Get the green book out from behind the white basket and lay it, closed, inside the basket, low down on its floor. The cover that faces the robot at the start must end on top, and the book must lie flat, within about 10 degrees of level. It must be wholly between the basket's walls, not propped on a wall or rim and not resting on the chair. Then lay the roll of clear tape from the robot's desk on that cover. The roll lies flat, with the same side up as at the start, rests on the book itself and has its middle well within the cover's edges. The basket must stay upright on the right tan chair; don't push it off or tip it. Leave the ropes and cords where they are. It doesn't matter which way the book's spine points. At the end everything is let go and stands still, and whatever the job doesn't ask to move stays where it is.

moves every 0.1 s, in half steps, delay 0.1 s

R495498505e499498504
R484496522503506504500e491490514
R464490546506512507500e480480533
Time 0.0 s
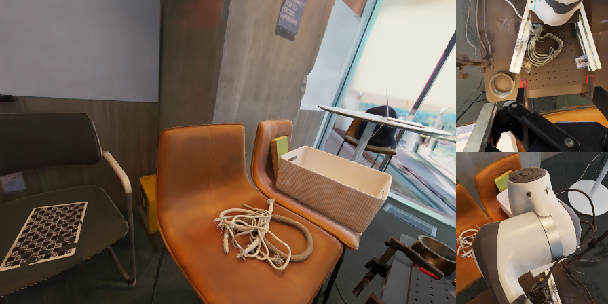C522 R645499313511596475419494441085e690422224

R438482578509520513500e466468556
R414478611509528516500e451458581
R397476643510536518500e436450609
R382478675511544522500e421448634
R372484704509552525500e409452655
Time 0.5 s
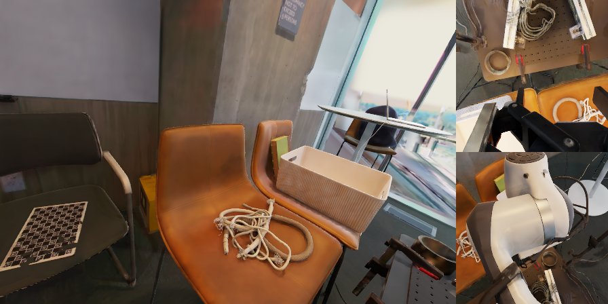C522 R632496328499598482413490451085e684418233

R365492728509558525500e399462674
R365504750509562525500e391476687
R403508687506546517500e417488643
R405518697506548517500e414504648
R401524716509554523500e413520652
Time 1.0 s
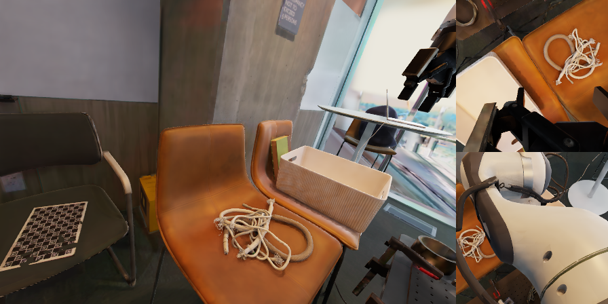C522 R610496365479598494404479480085e669413259

R394532750513564526500e406538668
R423530691508548519500e427536631
R424548697508550519500e424552638
R426558707509556523500e422568640
R426568727511564526500e418586649
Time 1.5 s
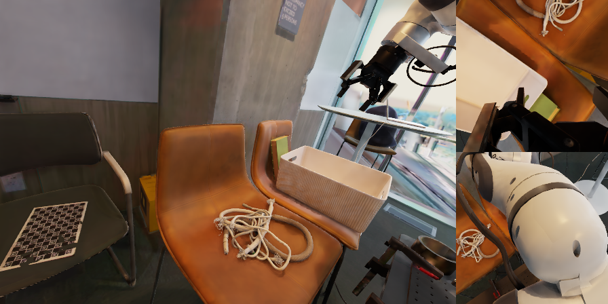C522 R595503401467594510406466510085e656418283

R432586730511564526500e416604650
R443598720511562524500e421618643
R455600699511558524500e430624628
R466594674511554522500e441622610
R475580648510546520500e451612590
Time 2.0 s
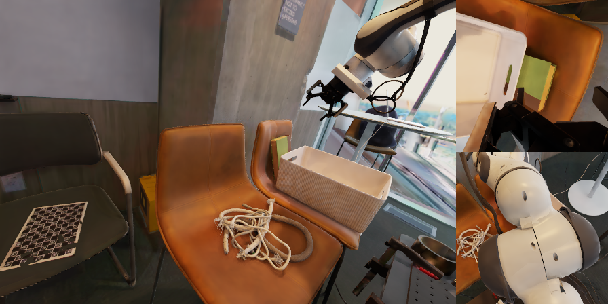C522 R586520437461587530423451540085e643434306

R484564622509540516500e463598571
R489546594507532515500e472580553
R492526569506522511500e483558536
R493506546504514509500e490536520
R496494529503508505500
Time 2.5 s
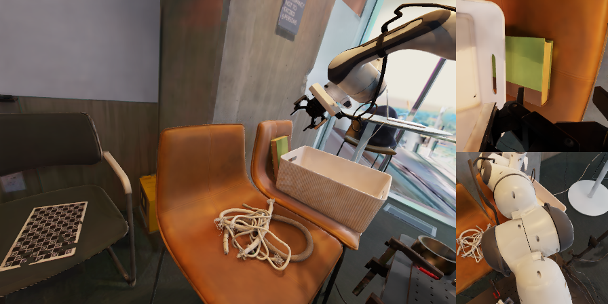C522 R583534454461583541436444552085e637449317

R498486521503506505500
R499486515503506504500
R500490510501504504500
R500494510
R500496508
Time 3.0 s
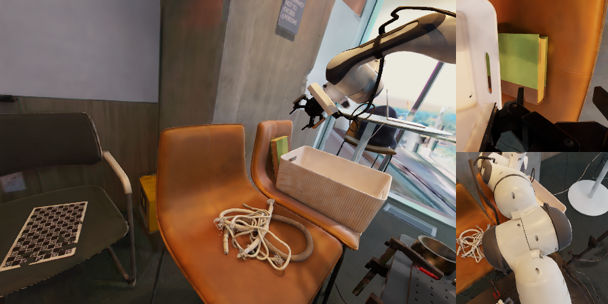C522 R583533456461581543438442553085e637451319

R499498506
R500500502
hold
hold
hold
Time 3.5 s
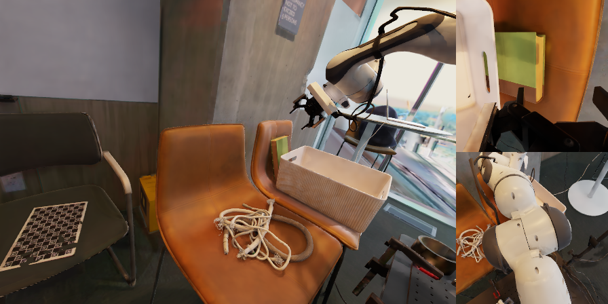C522 R583533457460581543439442554085e636451319

hold
R490518512500500500460
R480536524500502498460
R473552538500502498460
R466562546499502496460
R465566550501502496460
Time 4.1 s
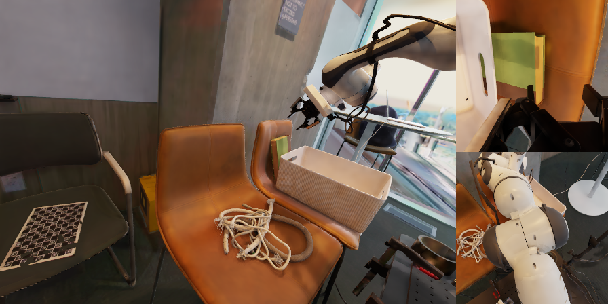C522 R582535459461581544440441554064e635455321

R463564550501500494460
R463564550499500494460
R464560552499500494464
R474560544501500496473
R484560534501500496482
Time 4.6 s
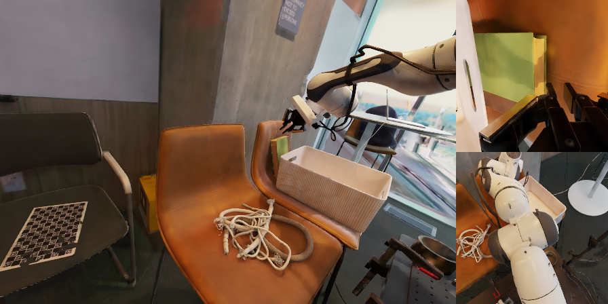C522 R575548467462581544440442556014e632474327

R498552521501498496491
R508542511
R513522505
R513508503
R520504496495500495500
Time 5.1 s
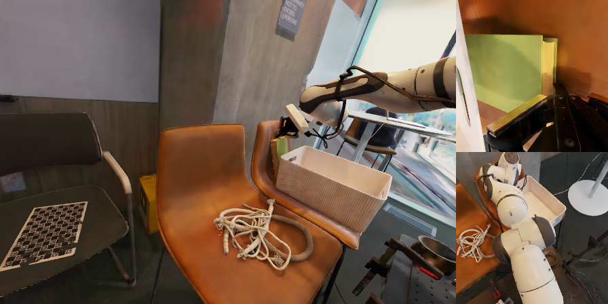C522 R573556469463581545440442555000e632486329

R525502491494500493500
R535500481489500488500
R543498469485500485500
R552498457482500481500
R561498447480502480500
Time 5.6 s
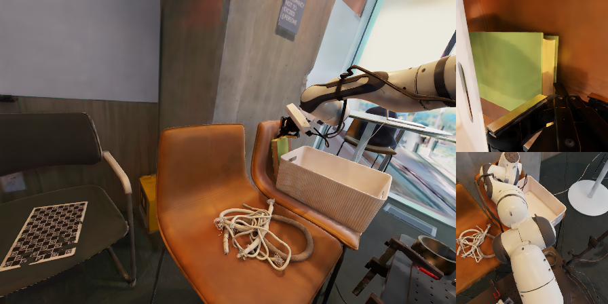C522 R574556469464583544439444556000e632484329

R563500440477502478500
R565504436477502478500
R559506439478502480500
R556510442480502482500
R545512452483502485500
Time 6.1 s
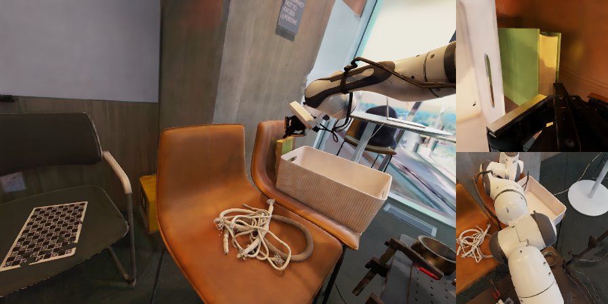C522 R580554464471588537435453560000e631477328

R536512458487502488500
R532512465490500490500
R528512468490500490500
R527510470490500492500
R525508471490500492500
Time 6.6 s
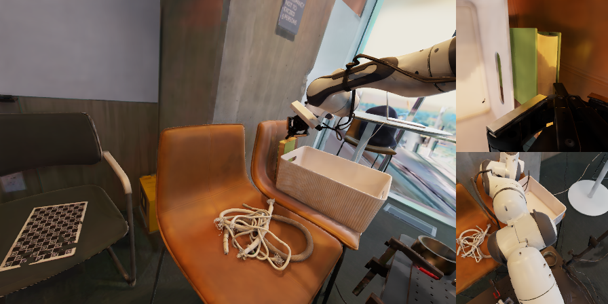C522 R582554462474590535434457561000e631474327

R521492473491500494500
R517474474493500493500
R510460480493500493500
R503448485491502494500
R500460490490502492500
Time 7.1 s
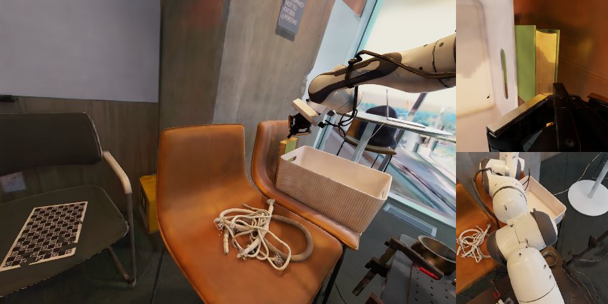C522 R584551461476591533433460562000e631472326

R498476498490502492500
R497494507490500492500
R498506511494500493500
R501514514497500495540
R507516513499500496540
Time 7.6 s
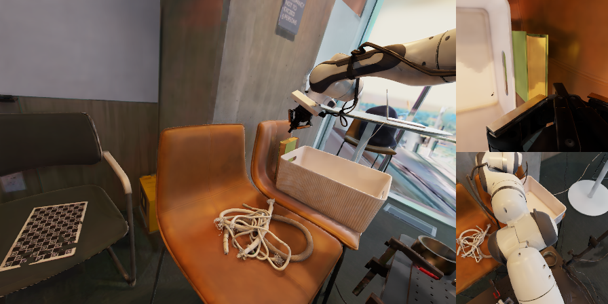C522 R582545460479593529432465564001e632473327

R508514509499500496540
R507508507500500498540
R507506505500500498540
R507504505498500498540
R505504503498500498540
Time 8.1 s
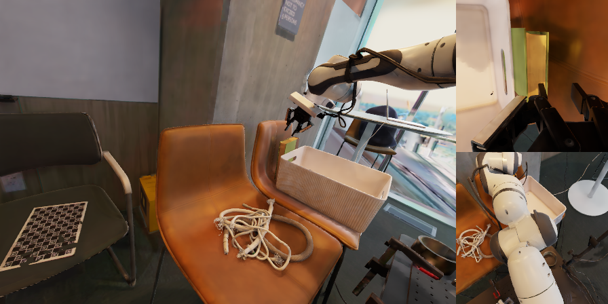C522 R583547461480594529432466564042e632476328

R502502502500500500539
R498502500500500500530e500500500
R496502499500500502522
R496500499500500502513
hold
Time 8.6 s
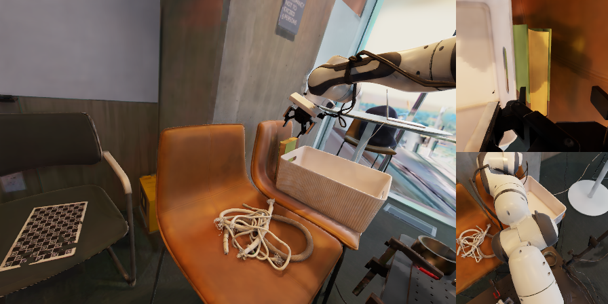C522 R583547461481594528431467565083e633478329

hold
hold
hold
hold
hold
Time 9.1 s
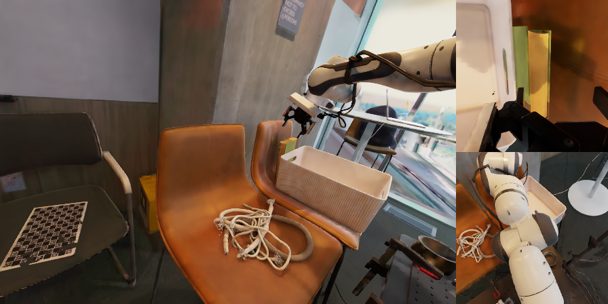C522 R583548461480594528432467565085e633478329

hold
hold
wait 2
R501500496
R501498496
R501498496
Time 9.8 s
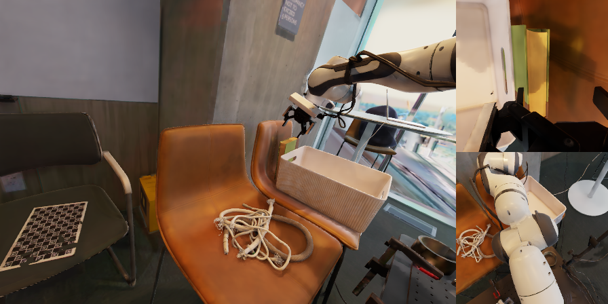C522 R583548462480594529432466565085e633478329

R499496496
R499496496
R499498496
hold
hold
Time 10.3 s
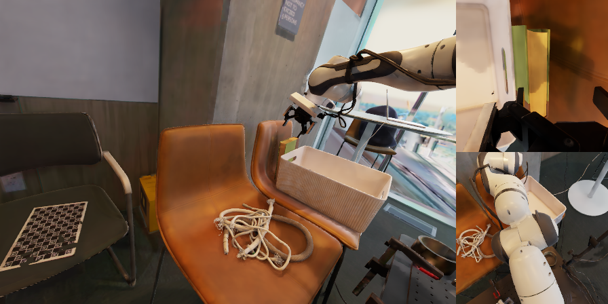C522 R583547461480594528432466565085e633477329

hold
hold
hold
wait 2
R506526501
R508548500500500498500
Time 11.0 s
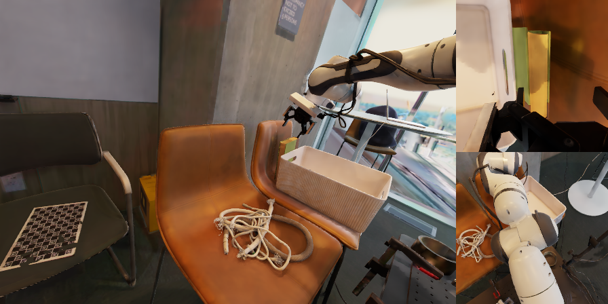C522 R583548461480594528432466565085e633477328

R510556498
R506558501498500498500
R500554502
R499550506
R498544509
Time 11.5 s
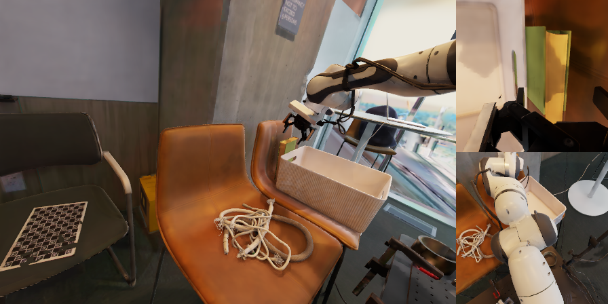C522 R585556460482595526431469566085e632478328

R498538509
R496526509
R496524509
R496522509500500502500
R496526509
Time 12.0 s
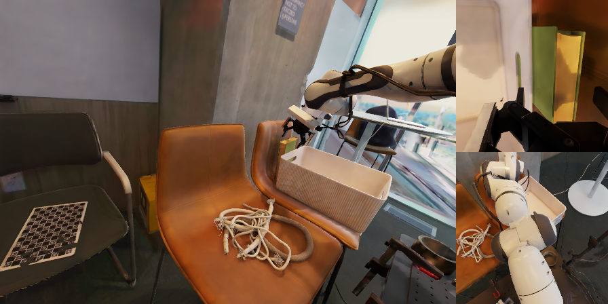C522 R586560459483595526431469566085e632480329

R498530509
R496526511
R497520513
R495514513
R495510513
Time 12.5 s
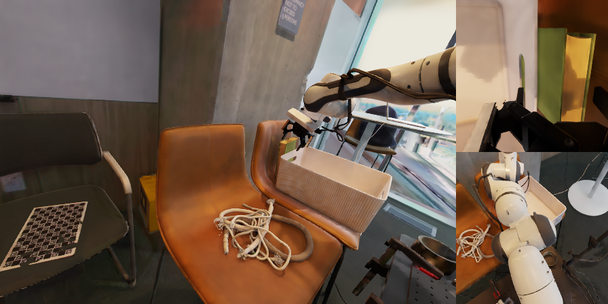C522 R586563459483595525431470566085e632481329

R495508513
R493506516
R491498514
R488490513
R489486508
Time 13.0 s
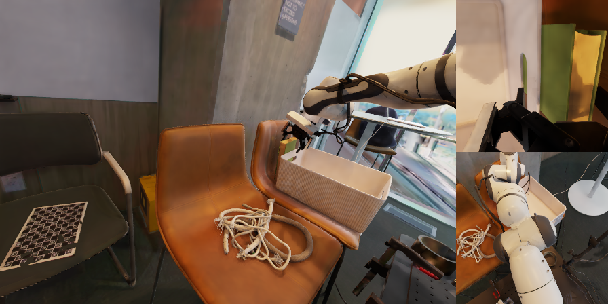C522 R587566460483595526431470566085e633484330

R491488504
R494492499
R499498496
R501502496
R503502495
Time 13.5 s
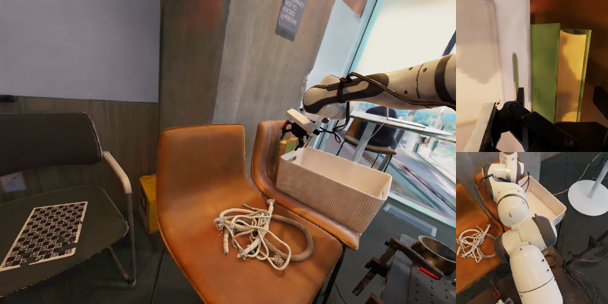C522 R585564461482594527431468565085e633485330

R503502495
R503502495
R503500495
R501500496
R501500496
R501500496
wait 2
R502498498500500500460
R502498498500500500460
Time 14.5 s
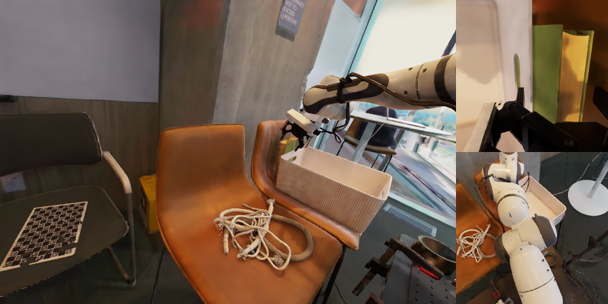C522 R585564461482595527431468565084e633485330

R502498498500500500460
R502498498500500500460
R502498500500500500460
R500498500500500500460
R500498500500500500460
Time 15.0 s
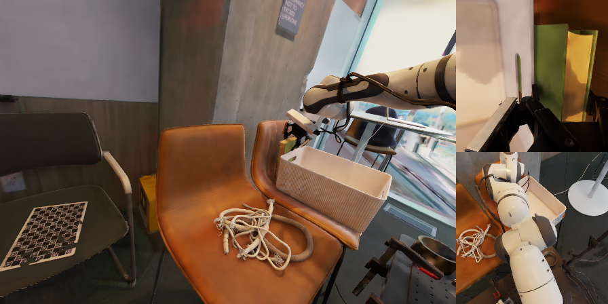C522 R586564461482595526431469566054e633485330

R500498500500500500460
R498498500500500500460
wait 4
R498484500
R500468500502500500490
R500436500
R498406500
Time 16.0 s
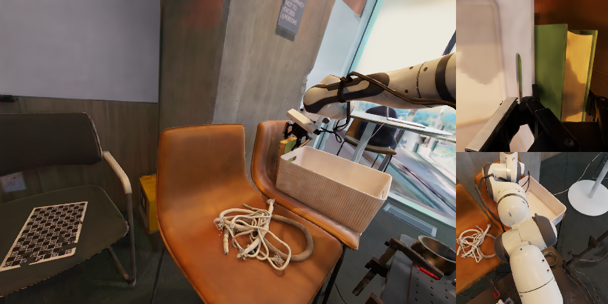C522 R586564460482595526431469566052e633484330

R503368493502498500460
R507344486502498500460
R516330478500498498460
R525326474499498496460
R532328469499498496460
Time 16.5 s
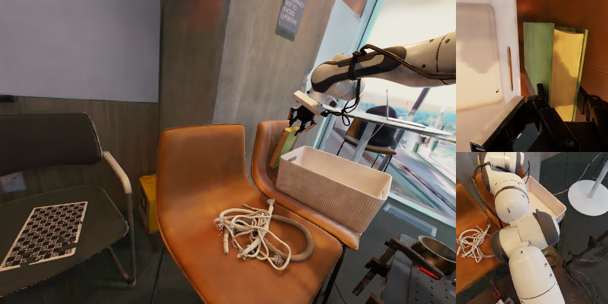C522 R586542460480594526432467566040e633473327

R536336468501500496460
R552376457496494489460
R566414444489488484490
R574448440484484481490
R559468457489488484490
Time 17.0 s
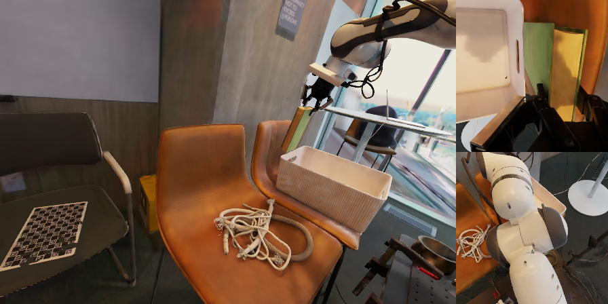C522 R593519453482596522430472566040e636458323

R552476467491488486490
R547478472493488487490
R545476472495488487490
R544472477496488489490
R539470480498490490490
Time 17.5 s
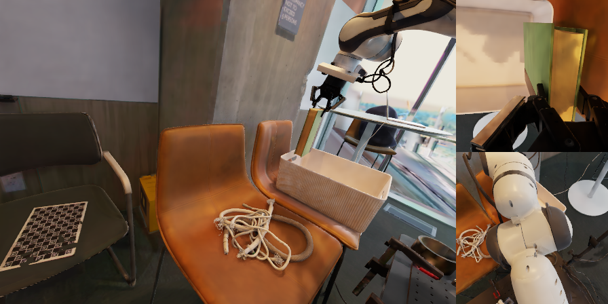C522 R600518446488598513425483564040e637453321

R533470483498490490490
R532470485498492492490
R530472488498492492490
R529472490500492492490
R529472490500492492490
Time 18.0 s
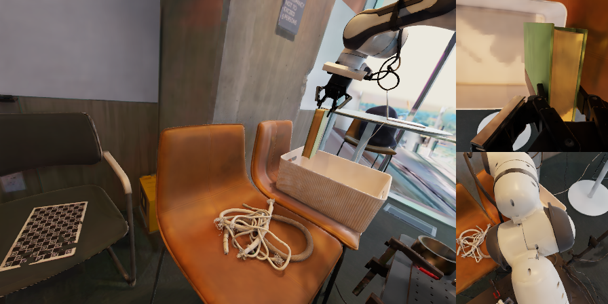C522 R604517443490599508422487562040e638451320

R525474493501492494490
R520474496504452491490
R516476501510410488490
R515476503513378485490
R513476503514364487490
